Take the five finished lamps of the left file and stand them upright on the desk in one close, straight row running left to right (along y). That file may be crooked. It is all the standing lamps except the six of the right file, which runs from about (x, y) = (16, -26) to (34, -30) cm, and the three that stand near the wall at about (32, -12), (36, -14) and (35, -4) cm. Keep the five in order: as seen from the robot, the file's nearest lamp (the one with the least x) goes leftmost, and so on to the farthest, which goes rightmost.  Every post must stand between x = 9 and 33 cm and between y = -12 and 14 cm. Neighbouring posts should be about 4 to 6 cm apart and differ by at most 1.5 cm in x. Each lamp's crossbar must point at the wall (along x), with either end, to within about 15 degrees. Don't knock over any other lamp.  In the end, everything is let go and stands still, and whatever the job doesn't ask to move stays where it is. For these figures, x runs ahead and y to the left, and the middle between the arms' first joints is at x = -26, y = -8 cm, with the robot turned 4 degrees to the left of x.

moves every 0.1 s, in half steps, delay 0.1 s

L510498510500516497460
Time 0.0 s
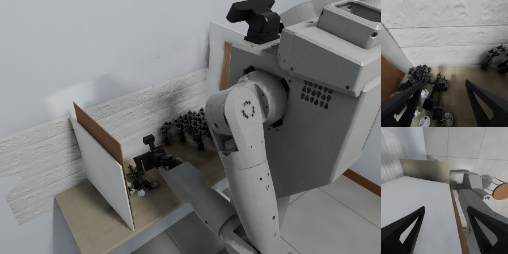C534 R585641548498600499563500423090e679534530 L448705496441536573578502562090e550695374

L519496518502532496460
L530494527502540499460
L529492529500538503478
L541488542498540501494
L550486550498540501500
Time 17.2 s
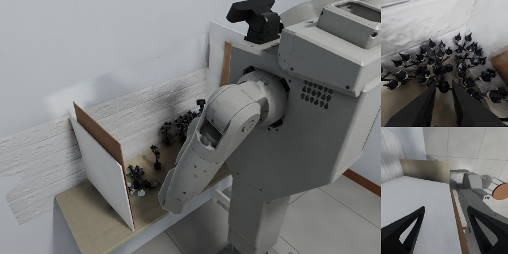C534 R585641548498600499564500423090e679534530 L513711568486567573598500519033e492697426

L500498500500502500477
L498498501500500500487
L500500500500500500488
L503500500500502500488
L503496498
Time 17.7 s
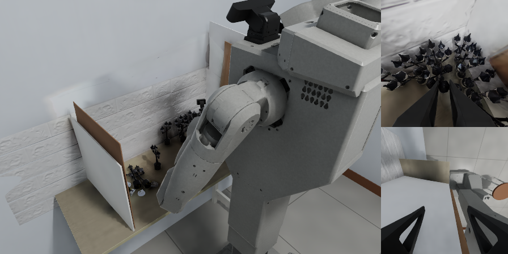C534 R585641548498600499564500423090e679534530 L513710568487567573598500518022e491697427

L502490496
L504484495
L507480492
L504486495e487494502
L503494498e485494504
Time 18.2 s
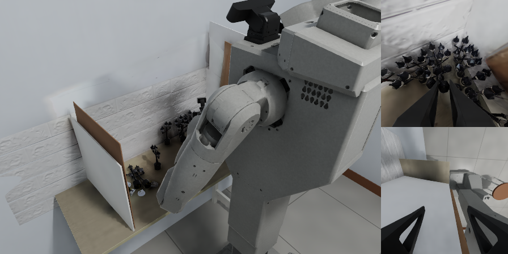C534 R585641548498600499564500423090e679534530 L514707567487567573598500518022e490697426

hold
L494496502
L495494504
L495496504
L497498502
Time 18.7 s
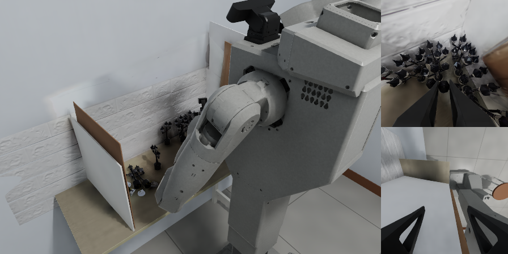C534 R585641548498600499564500423090e679534530 L515708567488567573599500517022e489696426

hold
hold
hold
L508500481
L517498462
L525498439
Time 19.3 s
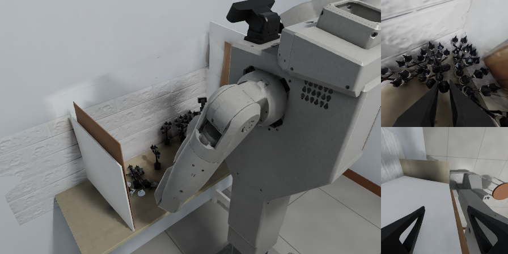C534 R585641548498600499564500423090e679534530 L514705565486566574598501518022e489696424

L534508425
L529512439
L523508440502506499490
L521502432504512499490
L518500420506514501490e444476422
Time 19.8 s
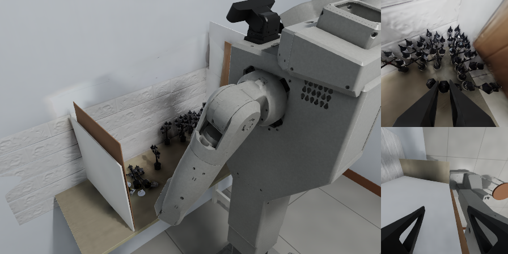C534 R585641548498600499564500423090e679534530 L521705550490564576599499513022e488696412

L505504446504508502490e457480449
L505506446504512502490
L507500440508518501490
L514496432510520500490
L497508435507516502490
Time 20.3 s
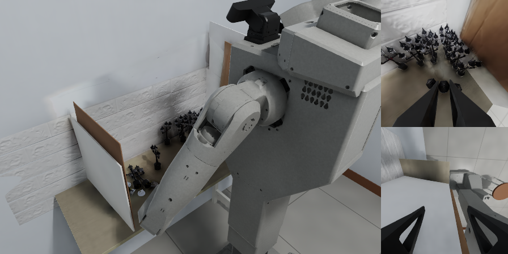C534 R585641548498600499564500423090e679534530 L525704536501559581600499500022e476690398

L496504451506514501490
L502502459506514501490
L504502465504512499490e463466470
L500502477503506500490e474476482
L500500483503508500490
